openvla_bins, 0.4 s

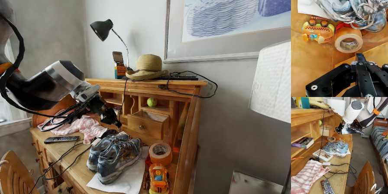R -126 131 479, 66 72 21, -9 -19 98, 0. Camera 438, 1 -98 -19

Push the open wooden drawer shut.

159 132 149 129 126 120 1
